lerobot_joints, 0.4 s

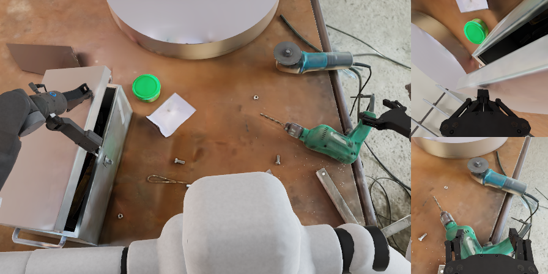R joints -22 43 56 -118 11 57 72, 359 -431 253, 74 31 -59, 40 -92 2, 72. L joints -143 86 132 -110 13 -33 -56, 455 327 289, 56 -25 -79, -31 81 -49, 0. Camera -38 47 1151, 37 -2 -93, -9 -100 -1
{"right_j1.pos": -22.3, "right_j2.pos": 42.9, "right_j3.pos": 55.6, "right_j4.pos": -118.2, "right_j5.pos": 11.2, "right_j6.pos": 56.6, "right_j7.pos": 71.9, "right_grip.pos": 100, "left_j1.pos": -142.8, "left_j2.pos": 85.6, "left_j3.pos": 131.6, "left_j4.pos": -110.2, "left_j5.pos": 12.6, "left_j6.pos": -33.2, "left_j7.pos": -56.0, "left_grip.pos": 0}

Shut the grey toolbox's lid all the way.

{"right_j1.pos": -22.3, "right_j2.pos": 42.9, "right_j3.pos": 55.6, "right_j4.pos": -118.2, "right_j5.pos": 11.2, "right_j6.pos": 56.6, "right_j7.pos": 71.9, "right_grip.pos": 100, "left_j1.pos": -140.4, "left_j2.pos": 86.8, "left_j3.pos": 133.5, "left_j4.pos": -112.1, "left_j5.pos": 16.2, "left_j6.pos": -31.9, "left_j7.pos": -51.3, "left_grip.pos": 0}
